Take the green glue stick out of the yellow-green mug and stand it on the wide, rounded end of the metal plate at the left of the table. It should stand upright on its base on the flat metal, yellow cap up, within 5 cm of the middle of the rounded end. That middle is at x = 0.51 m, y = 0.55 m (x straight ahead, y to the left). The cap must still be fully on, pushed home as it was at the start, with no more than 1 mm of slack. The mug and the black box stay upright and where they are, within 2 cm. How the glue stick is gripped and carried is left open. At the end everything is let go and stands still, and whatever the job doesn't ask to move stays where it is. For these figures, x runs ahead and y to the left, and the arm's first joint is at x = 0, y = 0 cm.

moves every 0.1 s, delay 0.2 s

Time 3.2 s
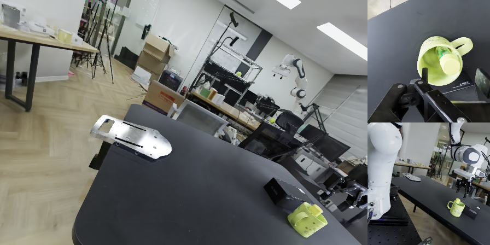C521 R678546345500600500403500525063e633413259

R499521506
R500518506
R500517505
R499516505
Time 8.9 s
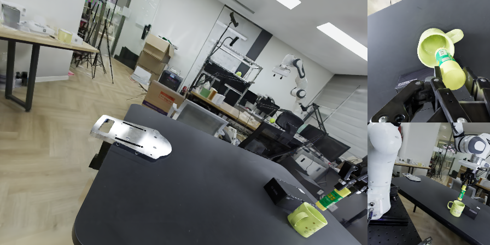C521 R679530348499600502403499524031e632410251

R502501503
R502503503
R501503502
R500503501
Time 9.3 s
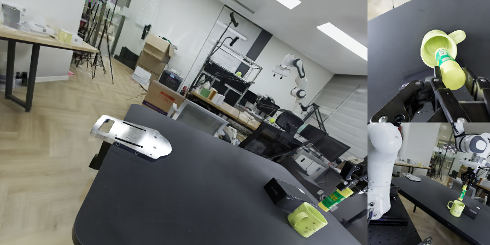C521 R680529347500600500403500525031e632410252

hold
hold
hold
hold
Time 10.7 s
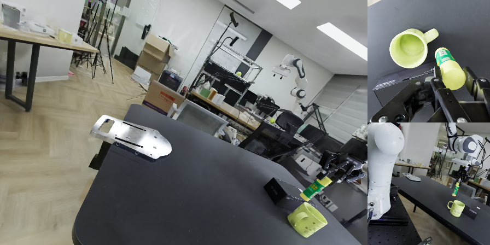C521 R663530353500600499403500525031e629410254

R453497500
R452497500
R454497500
R453498500
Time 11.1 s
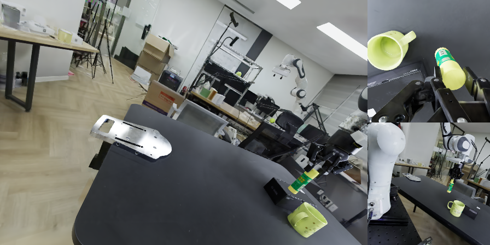C521 R648530356500600499403500525031e625410253

R453498501
R455498501
R454498502
R454497503
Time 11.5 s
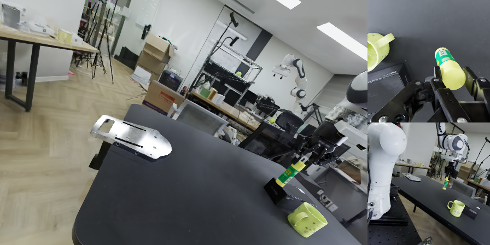C521 R635530358500600499403500525031e623409253

R456497505
R455497507
R455498508
R456500508
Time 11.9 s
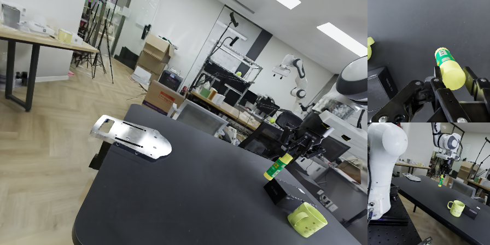C521 R619530359500600499403500525031e620410253

R456501509
R455502510
R456502510
R455503510
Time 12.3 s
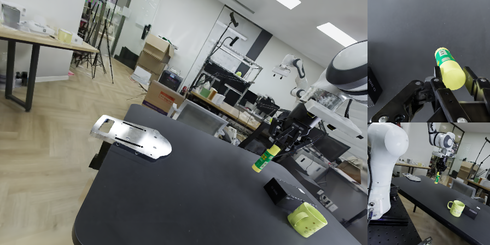C521 R605529361500600500403500525031e617410254

R454503510
R455502510
R454502511
R454502511
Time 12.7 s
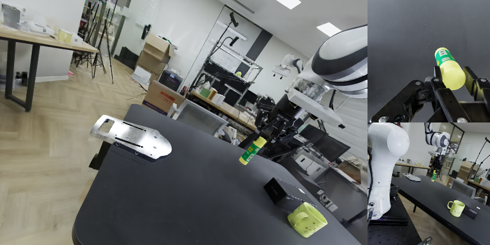C521 R591529363500600501403500525031e614412257

R455502511
R454502511
R453502511
R455503511
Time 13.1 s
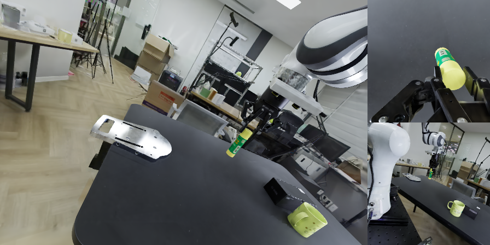C521 R578529365500600501403500525031e610414261

R454503511
R453504511
R454504511
R452506512
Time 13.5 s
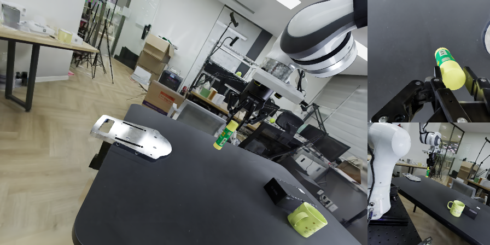C521 R564529368500600501403500525031e606417265

R452507512
R453507512
R452509512
R452511512
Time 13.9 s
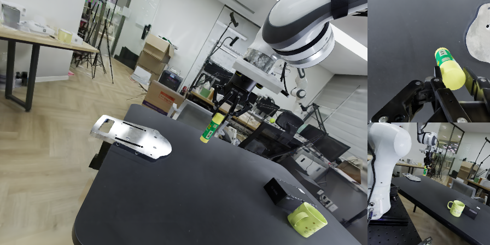C521 R552530370500600501403500525031e602421269

R453511512
R453515512
R453518513
R455519513
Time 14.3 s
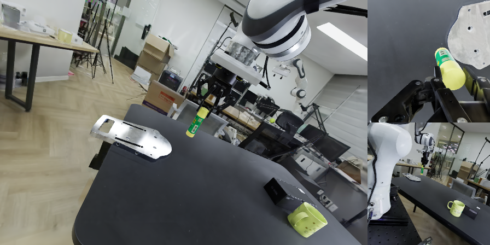C521 R537533372501600501403500525031e595428274

R457525512
R460530512
R464532511
R474524509
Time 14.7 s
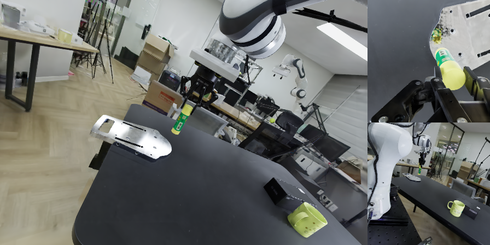C521 R525538374501600501403501525031e589436279

R482523508
R488521506
R491519505
R492518503
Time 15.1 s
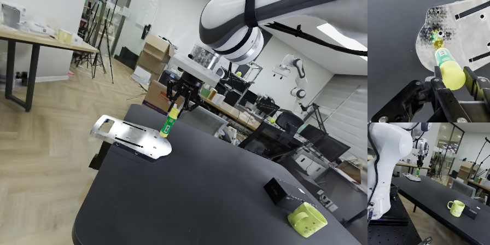C521 R517547376501600500403501525031e584444283

R493516503
R494513503
R494511503
R494510504
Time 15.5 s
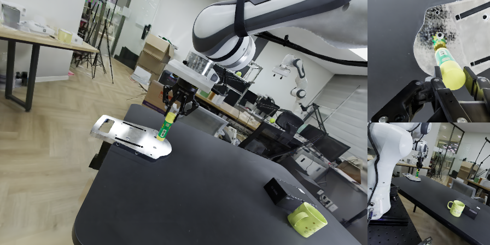C521 R517552376502600499403502525031e583448284

R494509504
R494508504
R494507504
R494506504
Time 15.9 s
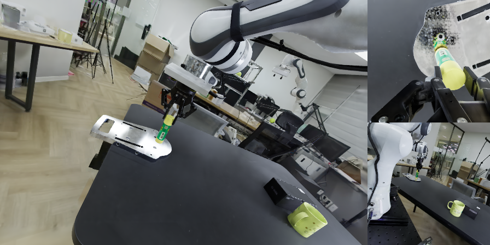C521 R517554376502600498403502525031e583449285

R494505505
R494505505
R494504505
R494504505
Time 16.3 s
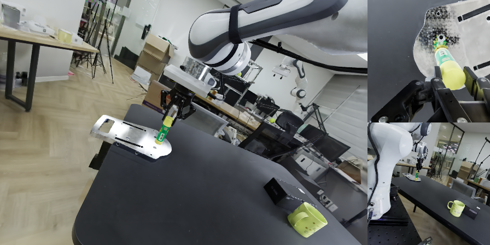C521 R517555376502600498403503525031e583450285

R494504505
R494503505
R495503503
R497502502
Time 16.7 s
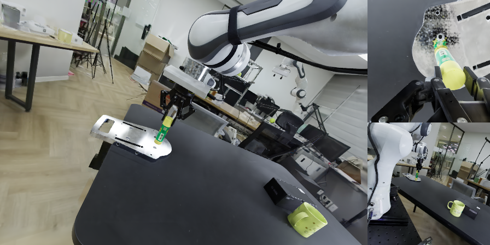C521 R516556376501600499403502525031e583450285

R498501500
hold
hold
hold
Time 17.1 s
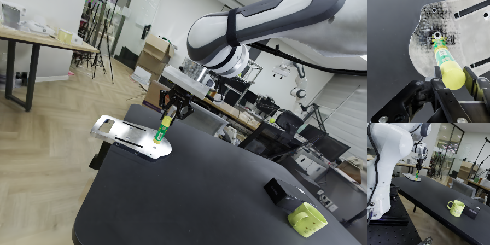C521 R515556377500600500403500525031e582451285

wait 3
R500502499
R501502499
R501502499
R501502499
R501502499
R501502499500500500519
R501502499500500500519
R501502499500500500519
R501500500500500500513
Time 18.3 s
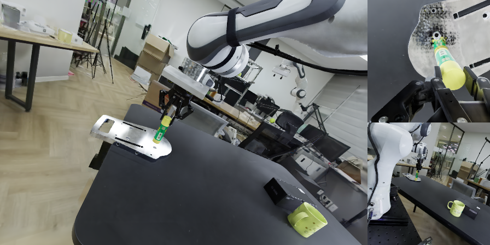C521 R515556377500600500403500525031e582451285

R501497501
R501495501
R500495501
R500495500
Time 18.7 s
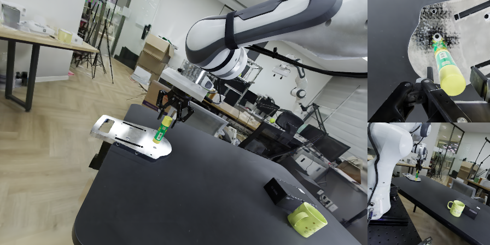C521 R515558377500600500403500525051e582452286

R500495500
R501496500
R501497500
R501498499
R501493499499500499518
R502487498499500499518
